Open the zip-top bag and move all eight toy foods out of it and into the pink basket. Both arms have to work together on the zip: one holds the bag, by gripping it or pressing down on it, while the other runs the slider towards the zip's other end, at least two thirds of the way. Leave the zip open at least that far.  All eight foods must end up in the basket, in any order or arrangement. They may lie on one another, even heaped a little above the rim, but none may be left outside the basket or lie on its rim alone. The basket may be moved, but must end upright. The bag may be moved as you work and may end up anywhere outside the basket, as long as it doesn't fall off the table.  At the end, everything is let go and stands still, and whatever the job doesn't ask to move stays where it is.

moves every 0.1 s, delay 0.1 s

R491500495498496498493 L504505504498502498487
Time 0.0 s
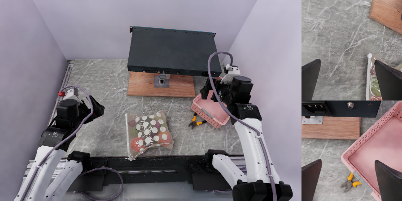C560 R577657357490550586599512505089 L438670336507556583588458521088

R482501490496493496493 L507509508495504495487
R463503486492486492488 L515522518491509491476
R448501484490481489493 L521531526488513486484
R439501484489477486489 L526535529487518481476
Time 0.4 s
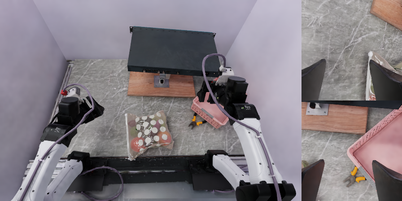C560 R569660354483555582599510514078 L440675338511562577587456523067

R437504483487476483493 L529533529489522478486
R438510479486476481489 L527524526492524475479
R439512477485476481493 L526517522495526473487
R441513472486476481492 L523507517497526471487
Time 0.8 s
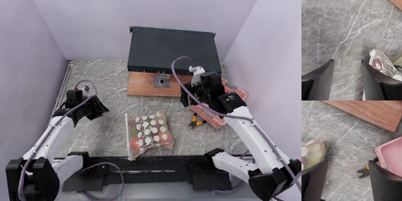C560 R545662348468569565590501543066 L445692344534574557579444525041

R443513468486476481500 L521499515499526470495
R444513461486475481500 L519489514500525469500
R445512457486475482500 L518485511501524468500
R448511451486474482500 L519484504499523467500
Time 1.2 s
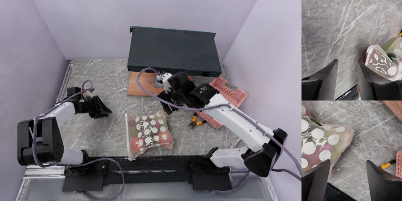C560 R524667337465583543573496568061 L449699347563567540565427521032

R451510447487474483500 L520484496496522465500
R459509446487475484500 L521483492495519466500
R465508447488476485500 L521481491495517466500
R477511456489480488500 L520482491496513469500
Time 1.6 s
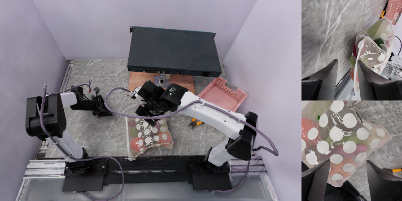C560 R506671322469593522551497586061 L453700348584549521546413518032

R485513464491483490500 L520482493496511472500
R496517477494489493500 L518487495498507477500
R500518487496493495500 L518489497499505481500
R501520493498496498500 L513488500501503486500
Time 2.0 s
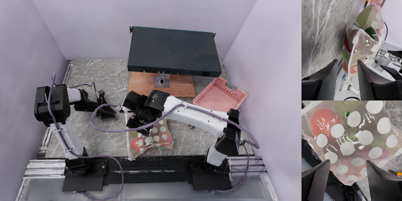C560 R500675313475596511538500593061 L456702346594533510531407520032

R502526496499497498500 L508486503502501489500
R500526497 L505484505502500492500
R498522498 L504485505502499493500
R496513499 L503485505501499493500
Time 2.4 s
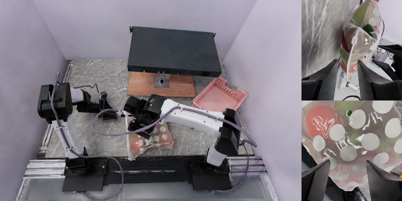C560 R502682312478597508536500593061 L459702345596527507525405520032

R496510499 L503486505501499494500
R496509499 L503487504501499495500
R496509499 L502492502501500496500
R496508499 L502495500
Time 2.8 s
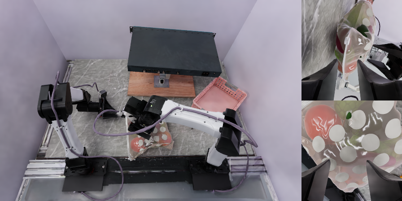C560 R502683312478597508536500593060 L459700346597523508521404519032

R496508499 L501497500
R496509499
R496509499
R496508499 L500502500
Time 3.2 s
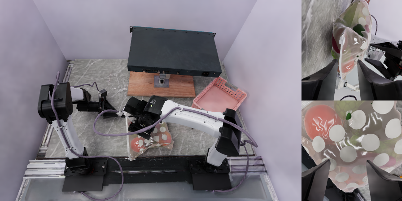C560 R502683312478597509536500593060 L460698346598521508519404519032

R496507499 L500502500
R496507499 L500502500
R496507499 L499502500
R496507499 L499502500
R496507499 L500502500
R496507499 L499502500
R496507499
R496507499
R496507499
R496507499
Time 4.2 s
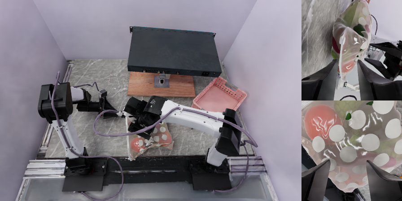C560 R502683312478597509536500593060 L460698346598521508519404519032

R496507499
R496510499 L502502500
R496513499 L504504500
R496513499 L506506500
R496513499 L508507499
R496513499 L509507497498499500495
R496513499 L510507496497499500495
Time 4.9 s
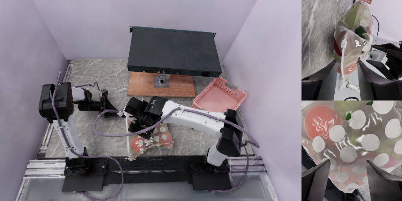C560 R502683312477597509536500593060 L461700347597521508520403517032

R496513499 L510506497497498500495
R496513499 L509503499
R496513499 L508501500
R496513499 L507498501
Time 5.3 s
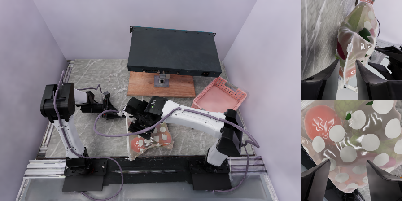C560 R502683312477597509536500593060 L464703346597522508520404520027

R496513499 L507496501
R496513499 L507495500
R496513499 L507495499
R496513499 L506495499
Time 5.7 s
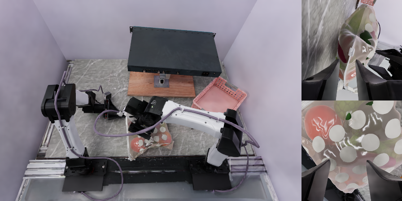C560 R502683312477597509536500593060 L465704346597522508520404522027

R496513499 L506495499
R496513499 L506494499
R496513499 L507494499
R496513499 L507494499
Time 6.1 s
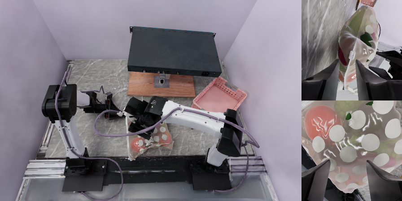C560 R502683312477597509536500593060 L467705347597522508520404522027

R496513499 L507494499
R496513498 L506494499
R496513499 L506494499
R496513499 L505494499
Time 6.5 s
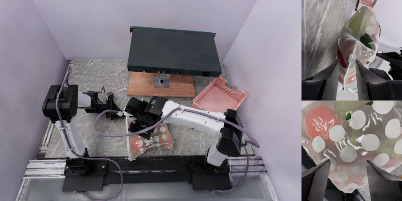C560 R502683312476597509536500593060 L469705347597522508520404522027

R496513499 L504494499
R496513499 L503494498
R496513499 L502494498502500500473
R496513499 L502494497502500500473
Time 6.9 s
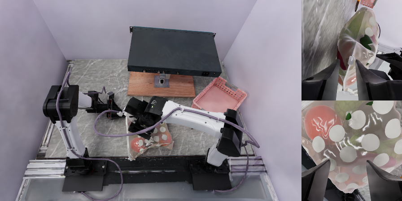C560 R501683312476597509536500593060 L469705347597521508519404522021

R496513499 L501494497502500500484
R497513499 L501498497502500502491
R497513498 L501498499501500501491
R497513499 L500498500500500501491
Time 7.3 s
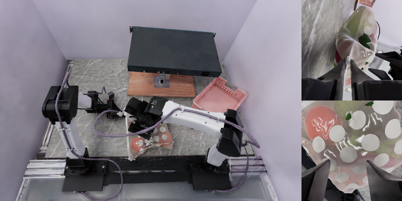C560 R501683312476597509536500593060 L470704346597521509519404520010

R497513499
R497513499
R497513499
R497513499
R497513499
R497513499
R497513499
R497513499
R497513499
R497513499
R497513499
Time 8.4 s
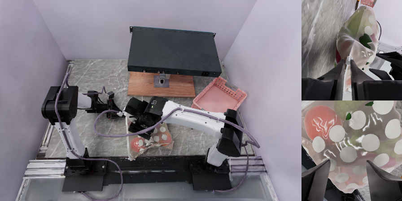C560 R501683312476597509536500593060 L470704346597522509520404519010

R497513499
R497513499
R497513499 L502499492500501499491
R497513498 L504499483500502499491
